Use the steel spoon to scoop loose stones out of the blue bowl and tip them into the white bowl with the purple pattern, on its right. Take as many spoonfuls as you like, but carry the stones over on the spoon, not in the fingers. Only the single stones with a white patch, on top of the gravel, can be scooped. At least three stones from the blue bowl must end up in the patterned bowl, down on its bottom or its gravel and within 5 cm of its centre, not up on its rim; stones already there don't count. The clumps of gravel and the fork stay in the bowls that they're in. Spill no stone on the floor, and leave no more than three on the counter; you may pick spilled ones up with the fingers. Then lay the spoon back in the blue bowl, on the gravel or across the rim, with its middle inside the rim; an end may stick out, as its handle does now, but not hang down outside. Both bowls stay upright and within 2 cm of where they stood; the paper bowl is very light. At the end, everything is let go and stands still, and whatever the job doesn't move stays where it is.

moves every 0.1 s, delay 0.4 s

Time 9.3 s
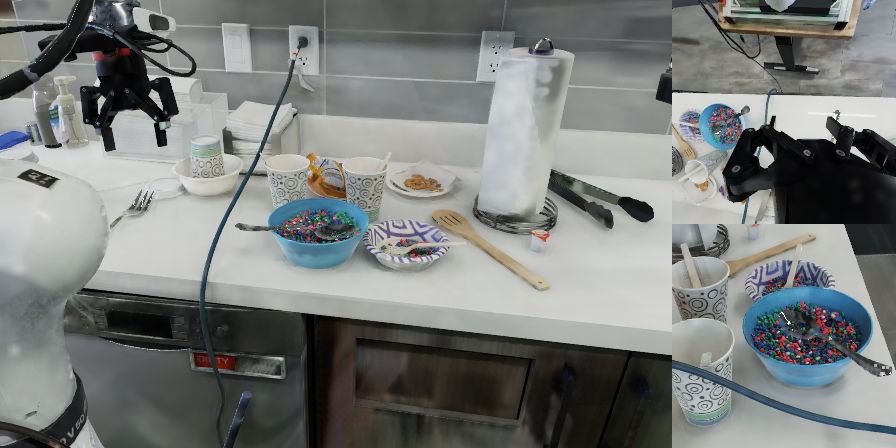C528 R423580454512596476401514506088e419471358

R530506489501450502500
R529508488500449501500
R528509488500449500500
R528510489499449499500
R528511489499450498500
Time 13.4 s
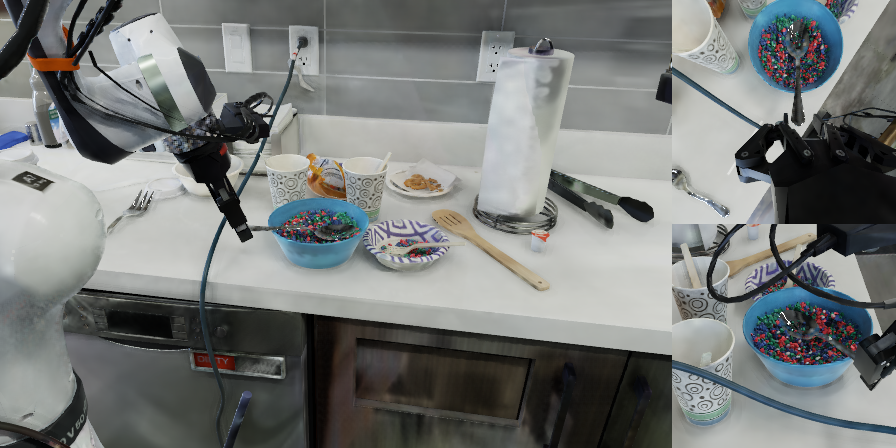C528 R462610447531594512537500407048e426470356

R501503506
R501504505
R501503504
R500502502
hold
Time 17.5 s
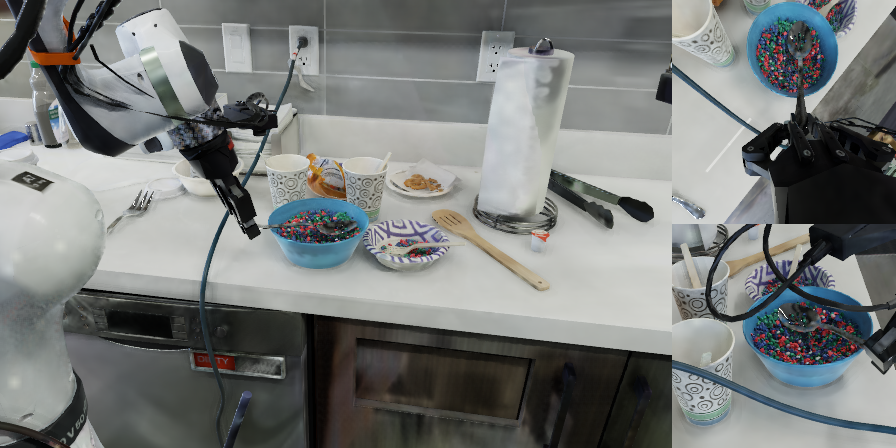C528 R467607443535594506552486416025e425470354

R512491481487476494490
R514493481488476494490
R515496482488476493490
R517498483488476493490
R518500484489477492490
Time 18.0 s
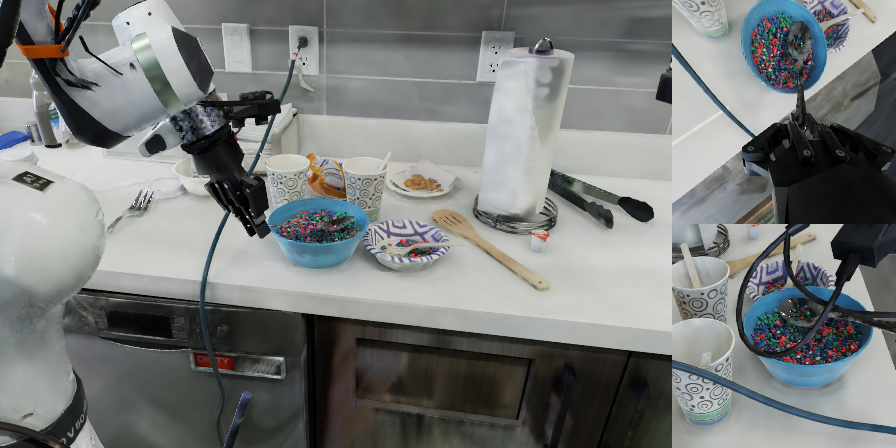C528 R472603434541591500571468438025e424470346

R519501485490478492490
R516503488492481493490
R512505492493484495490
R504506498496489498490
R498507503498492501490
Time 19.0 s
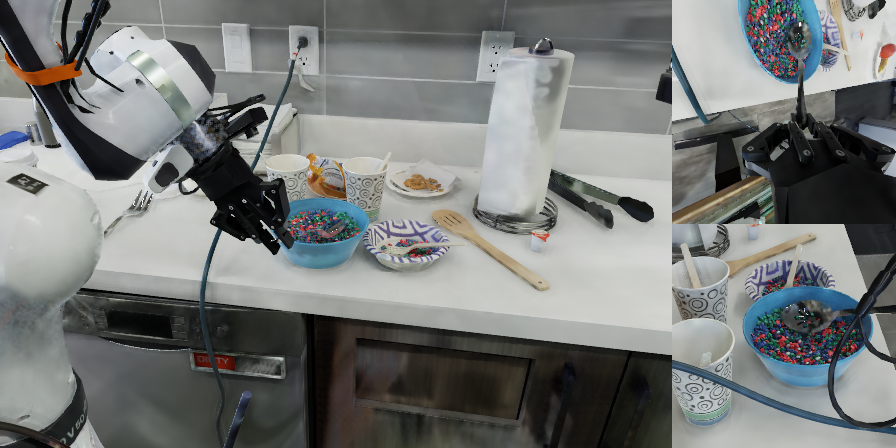C528 R480604426556583502580446473025e423470343

R476505514500500503490
R477505513500501504490
R478505513501501504490
R483505510503502508490
R487506508506503512490
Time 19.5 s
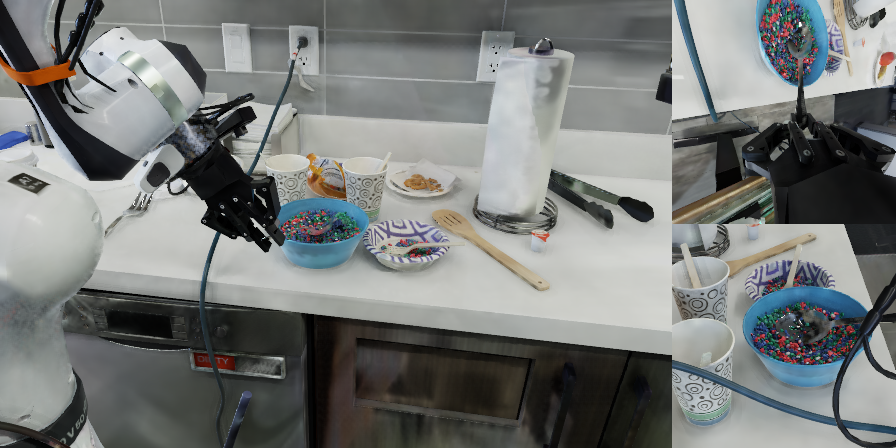C528 R476604429556583504581446476025e422470343

R491507506509503517490
R494507503512503521490
R494504502513505521490
R493500502514508520490
R488495505514511518490
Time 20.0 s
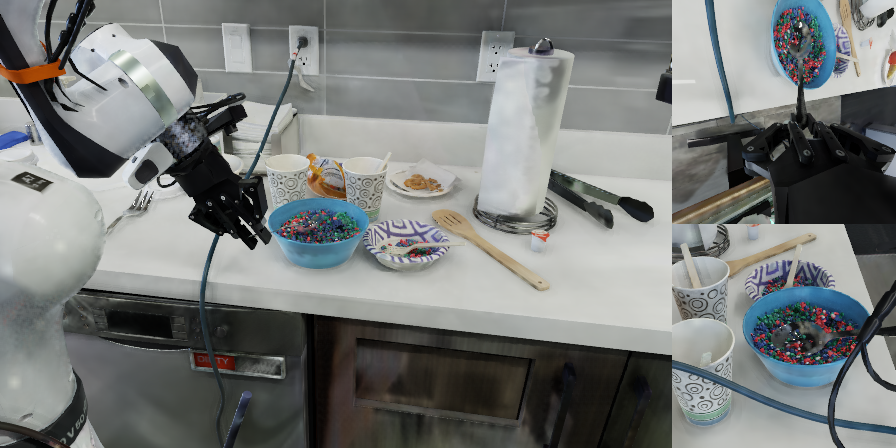C528 R471605431550586507584454472025e423470343

R484493507514514516490e509503478
R483491510513516514490e508503480
R482490512512518513490
R483488515510521510490
R486487517509523508490
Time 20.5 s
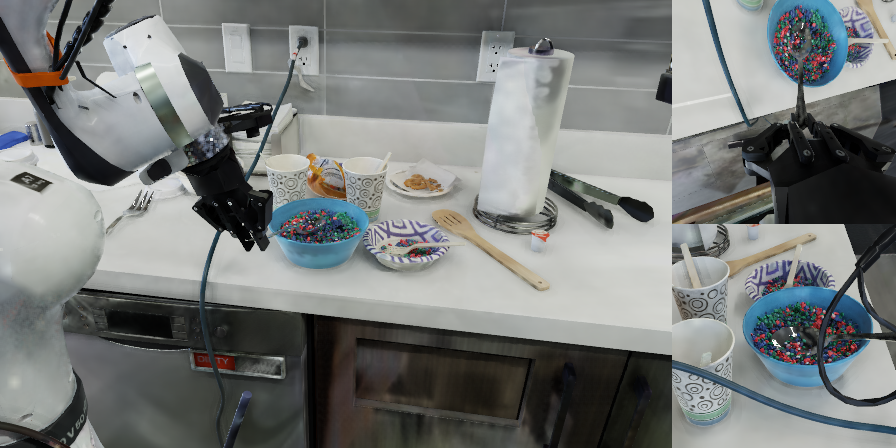C528 R469606431532593517587478455025e425470339

R489486519507525507490
R493486521506526505490
R497485524505526504490
R500486526504526503490
R504489527502526503490
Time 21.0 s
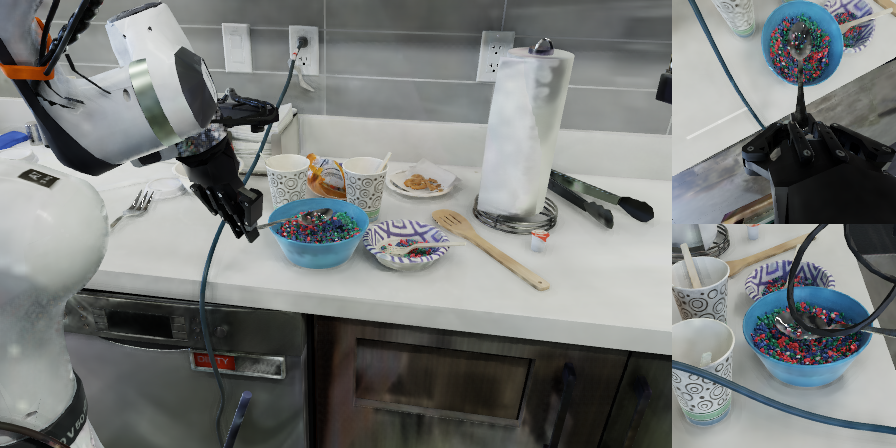C528 R465603435527594521574494433025e425471335

R508492528501527502490
R510495528500525502490
R511498527499522502490
R510500524498518502490
R508501520498514502490
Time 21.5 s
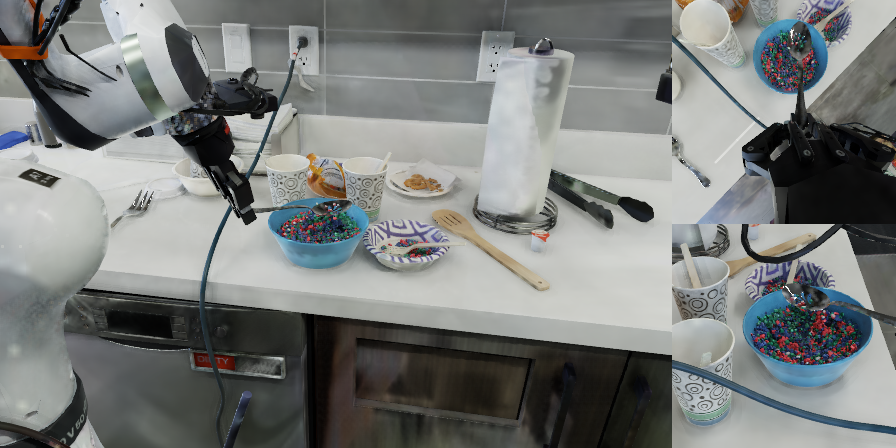C528 R466597441531593518549500413025e424470337

R507502518499511502490
R506502516499510502490
R506501515499510502490
R506501514499510502490
R506501514499509502490
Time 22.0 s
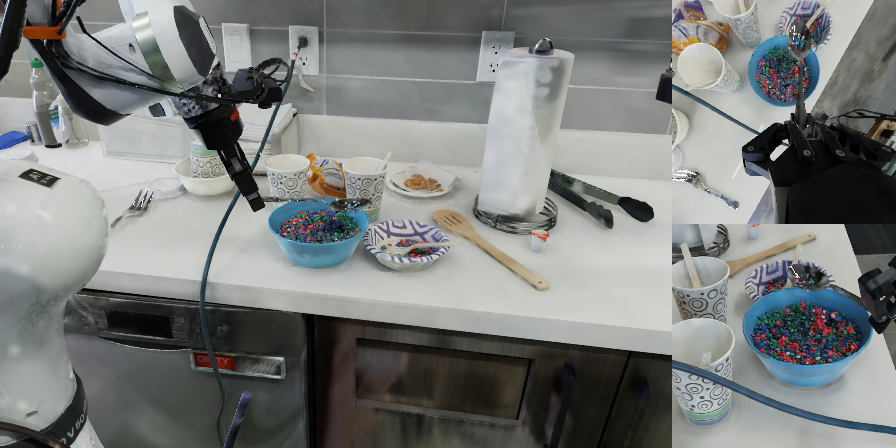C528 R469596447534593511530501405025e425470344

R504502512499506502490
R502503510498504502490
R500503508498503502490
R499503507498502502490
R498502507
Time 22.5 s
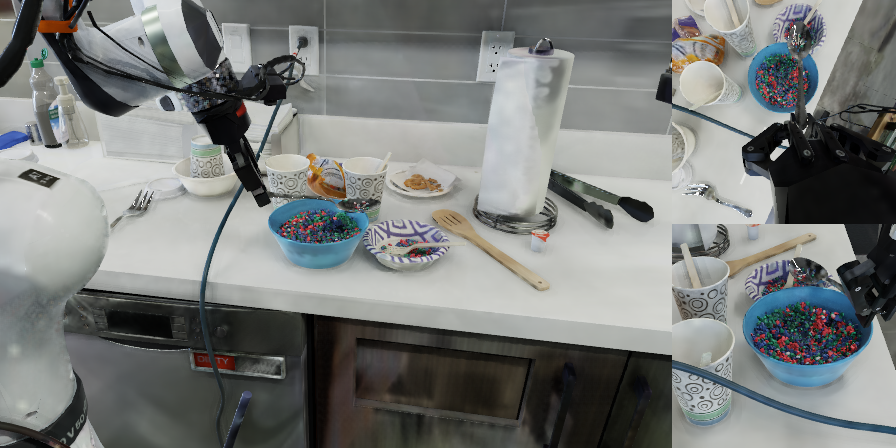C528 R472595449535593509521501402025e425470348

R498502507
R499502507
R500502505
R500502503
hold
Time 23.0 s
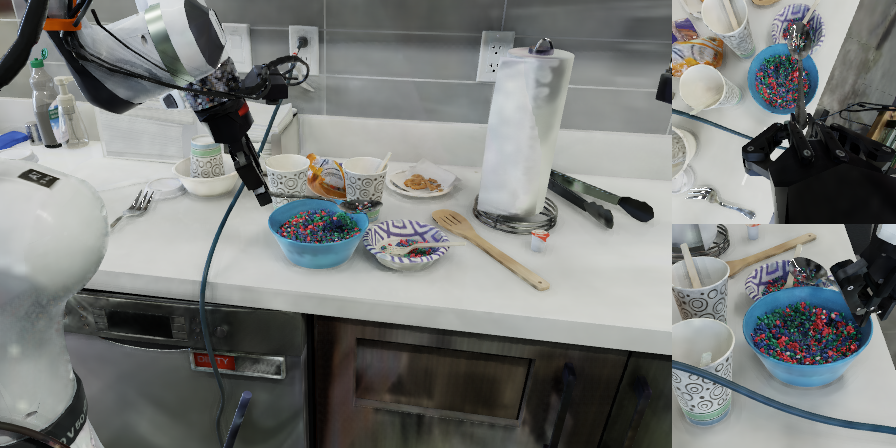C528 R472595450534594507519501402025e426470350

hold
hold
R499498499
R499498499
R499498499
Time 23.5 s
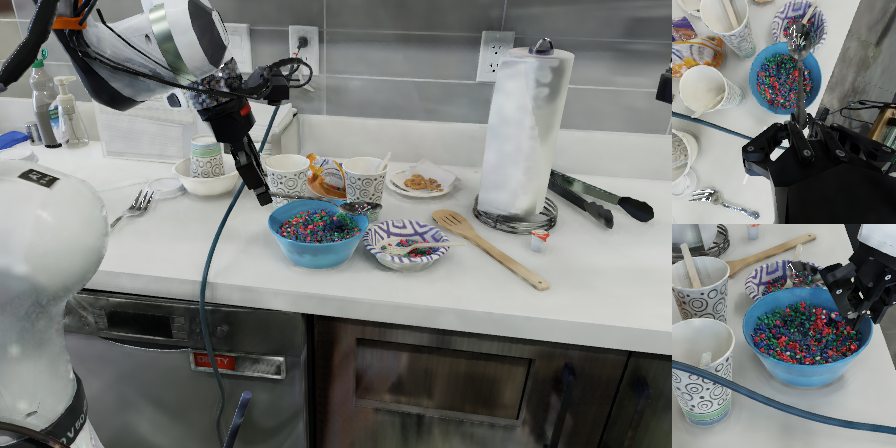C528 R472596451533594506518500402025e426470353

R499498499
R499498499
R499498499
R499498499
R499499499
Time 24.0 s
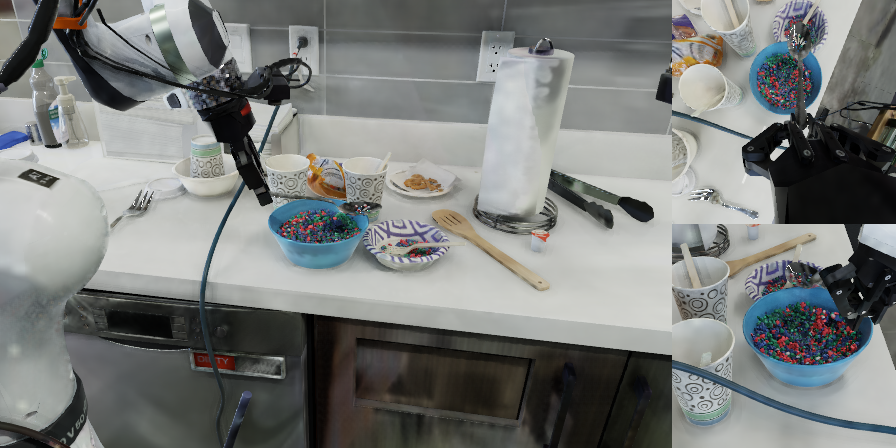C528 R472596451533594506519500402025e426470353

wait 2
R500501498
R500501498
R500501498
R503497502500503504490
R506493506499506507490
R512487512499509512490
R518482519499512515490
R524480524499513517490
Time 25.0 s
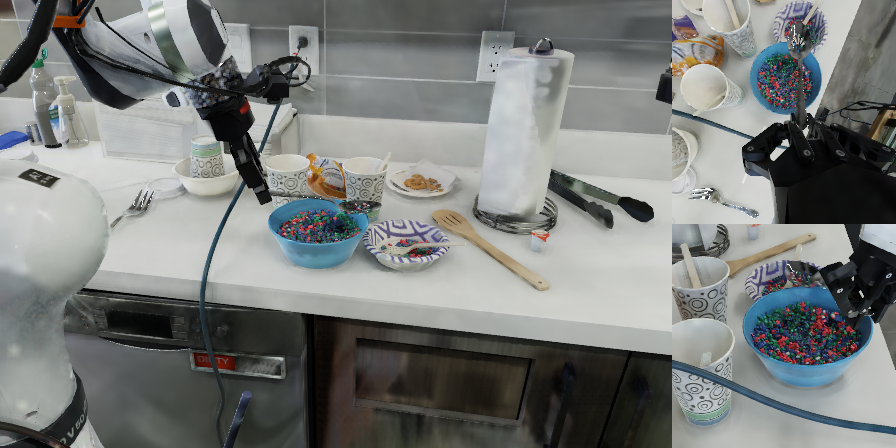C528 R471595451531595505517500401025e426470352

R528482527498514518490
R532485528498514519490
R534488529499515519490
R537490528500514520490
R540491526500514520490
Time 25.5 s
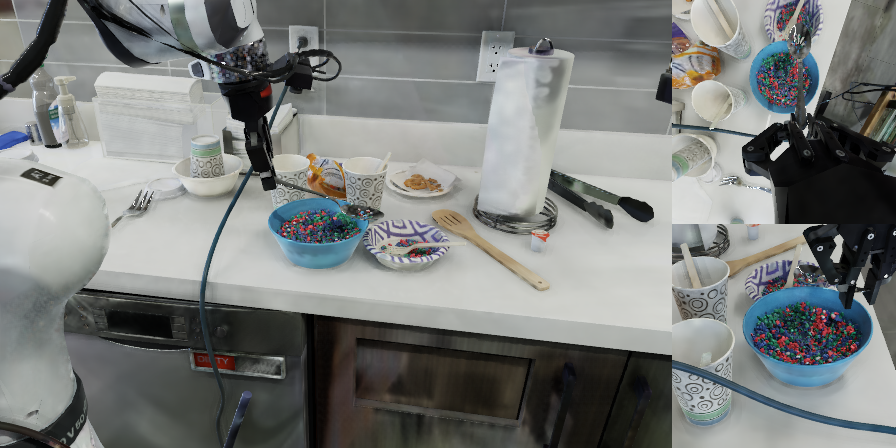C528 R475588454513599503503502400025e428470354

R543493522501513520490
R546494519501512520490
R547497516502511520490
R548499513502511520490
R547501510502509519490
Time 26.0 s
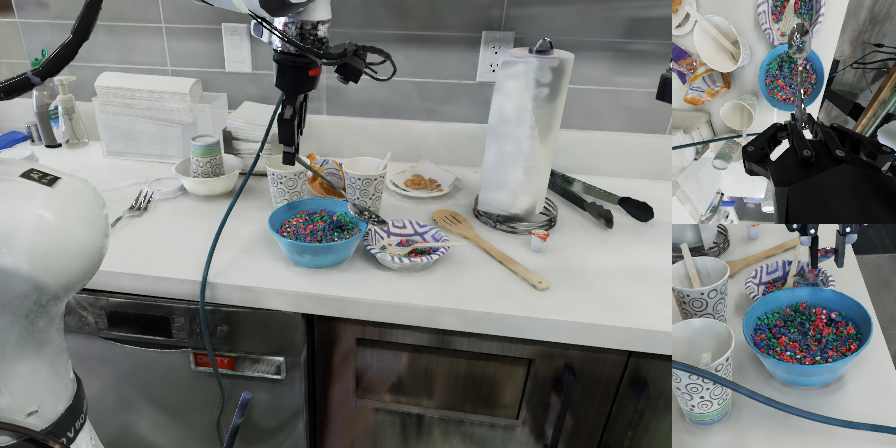C528 R484581461485599505484503401025e433472363

R546503507502508519490
R544504504502506517490
R542505501502504516490
R539506499502502514490
R538506498502502514490
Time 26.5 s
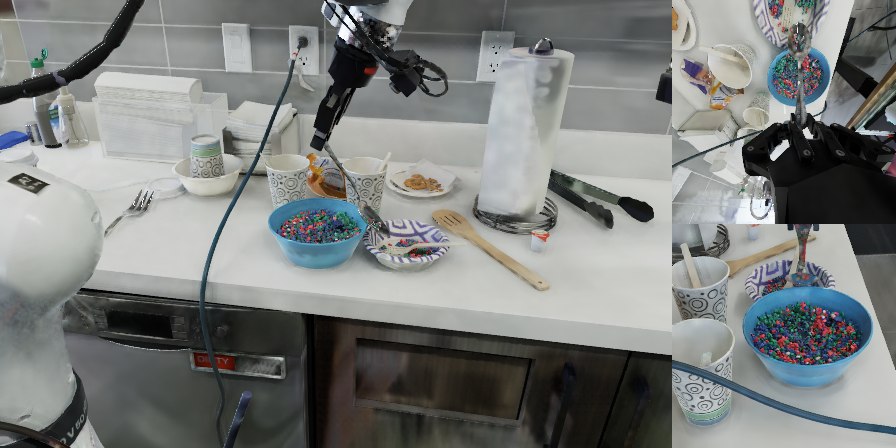C528 R495576463459590515472503404025e441477373

R537507497501501513490
R535508496501501512490
R530510497499501508490
R527512497499501507490
R525512497498501506490
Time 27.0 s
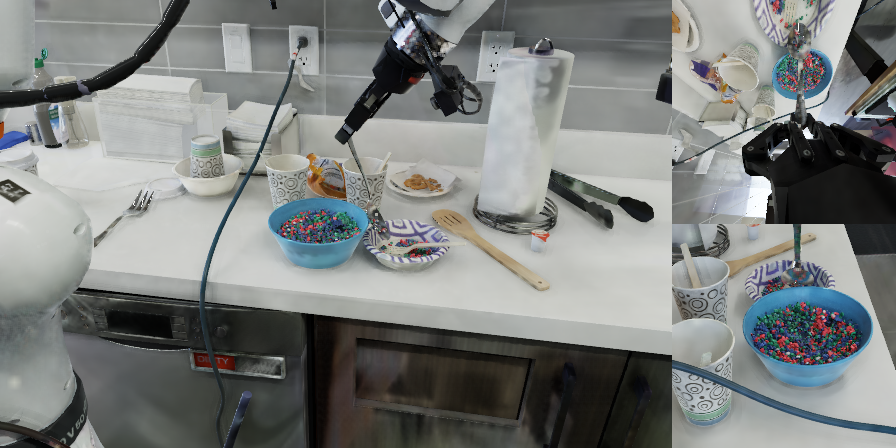C528 R504573462442579522469504405025e451483380

R523511497498501506490
R523512497498501505490
R522513496498501505490
R522513496498501505490
R522513495499501506490
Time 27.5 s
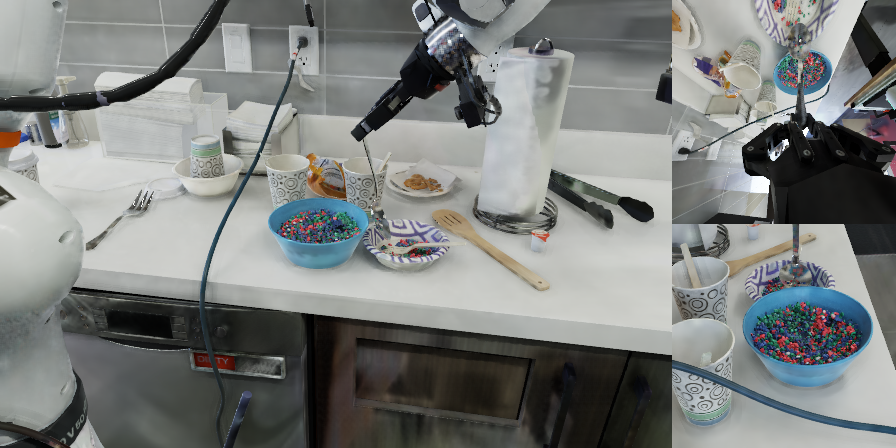C528 R509571461435572524469503405025e458488384

R520514496498501505490
R518515497498502503490
R515516498497502502490
R512515498497502501490
R511514498497501501490
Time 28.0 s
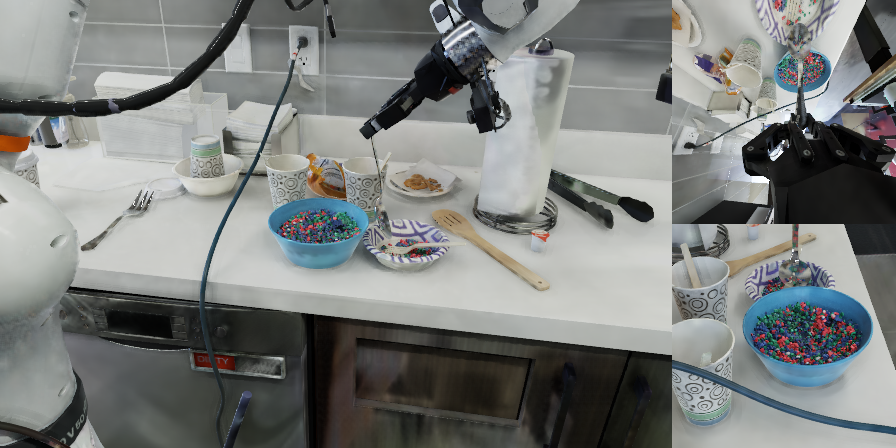C528 R512570460430567525469504405025e462491385

R511514498497501501490
R511514497497502501490
R508511497497501500490
R505506498497501500490
hold
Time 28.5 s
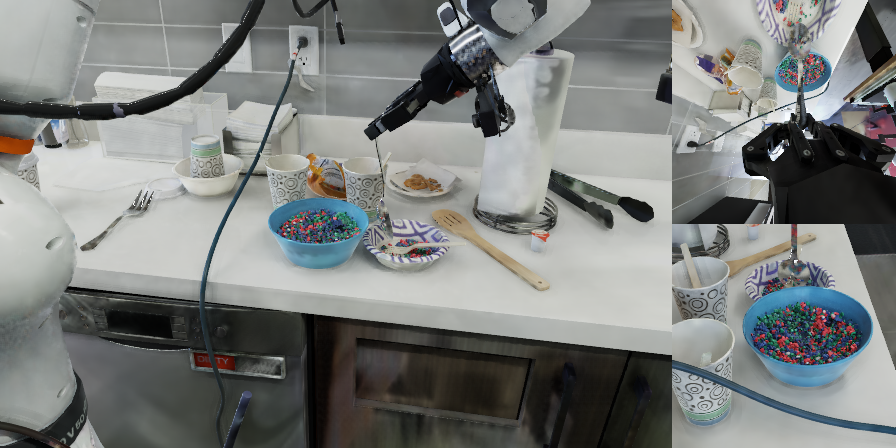C528 R515572461430566526469503405025e465494386

R499497500
R498497499
R498498498
R498500497
R498500497
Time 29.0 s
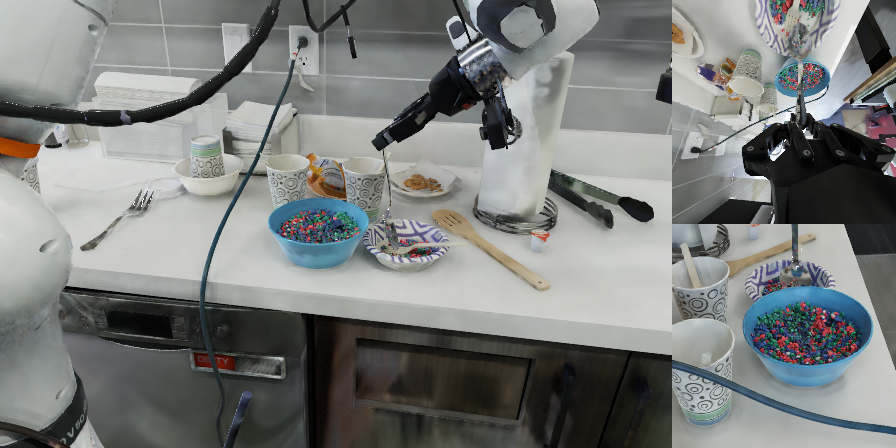C528 R517575460429566525468501405025e467496387

R498499498
R498499499
R498499499
R497499499
R497499499
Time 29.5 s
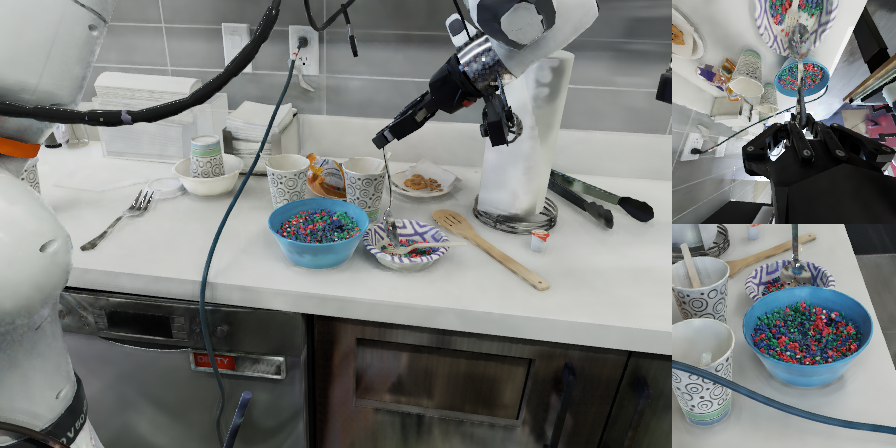C528 R517574460430567524468500405025e467496387

R497500499
R498500499
hold
hold
hold
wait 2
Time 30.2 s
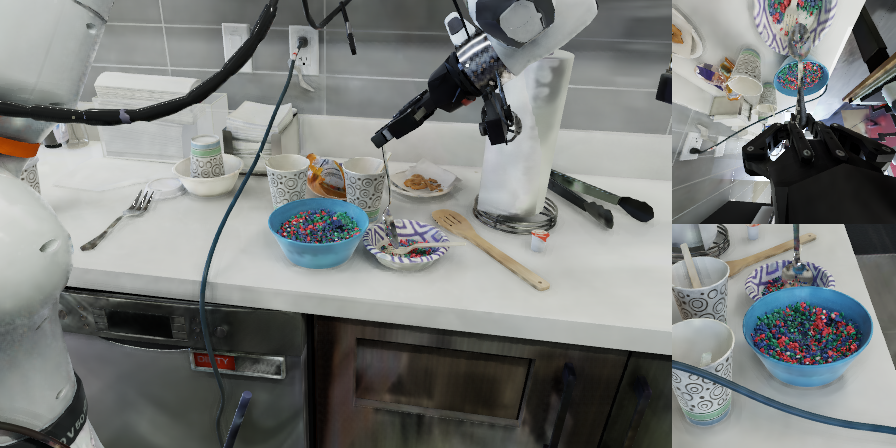C528 R516574460429567524468500405025e466495387

hold
R495498502499498496490
R488496503498496492490
R478492505497492486490
R470489505496490482490
R465488503496489479490
R463488500496489478490
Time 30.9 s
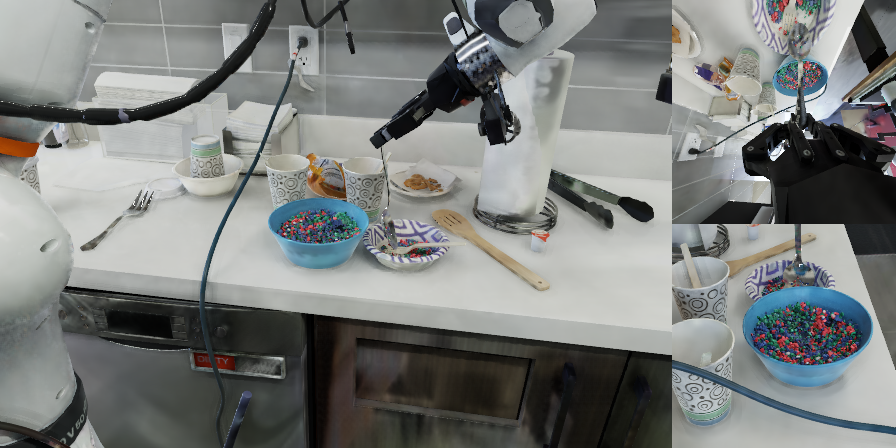C528 R515574460430568523469500405025e464493386

R462491496497489478490
R462495492498489478490
R460503490499489478490
R457509489500489478490
R455516488501489479490
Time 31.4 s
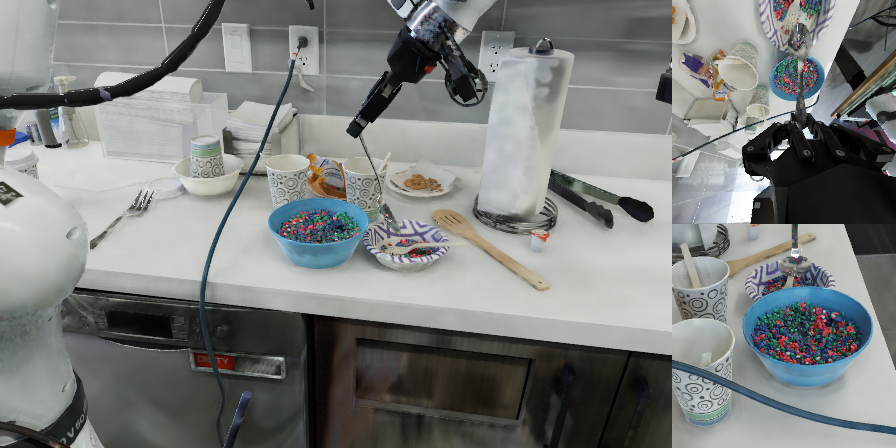C528 R504570462448585508484499401025e451484382

R454520487502489479490
R467515489502493485490
R469517487502493484490
R471518487503492483490
R479514490503494486490
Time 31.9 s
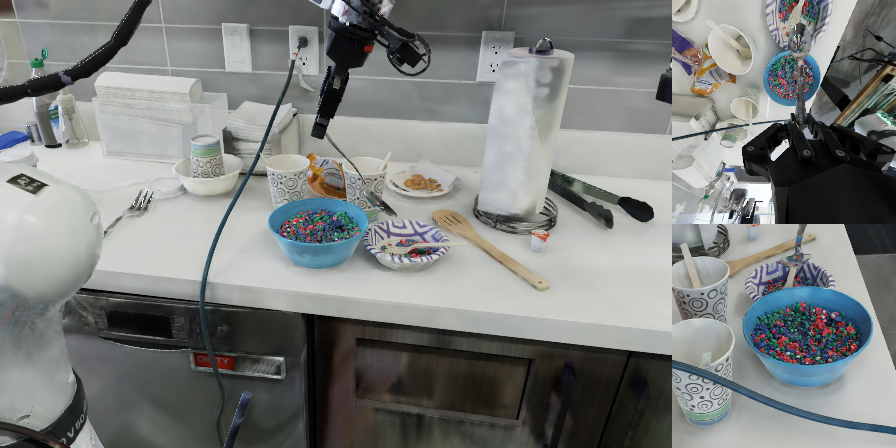C528 R489573460474596499501499400025e437475370

R474516489503493485490
R474518488504492483490
R472525487505490481490
R469530486506489480490
R477522488505492486490
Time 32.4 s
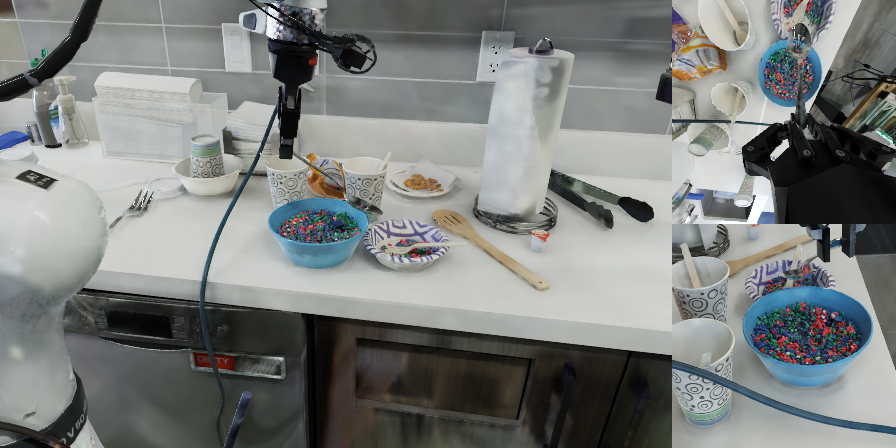C528 R478580457493600498512499401025e430471359

R481524488505493488490
R486526489505494488490
R490524492505495490490
R490527492504495491490
R494525493504496492490
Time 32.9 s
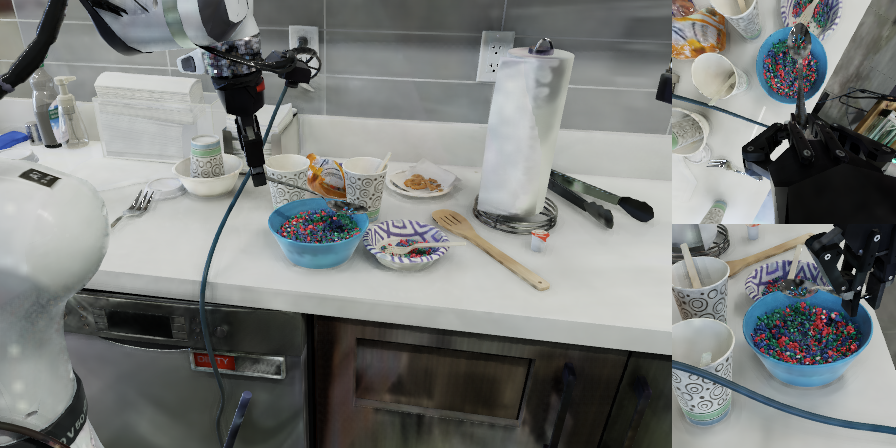C528 R467591453515599503525499403025e426470352

R498523495504497492490
R501516498503499494490
R503515501502500496490
R505514504502500497490
R506513505502501497490
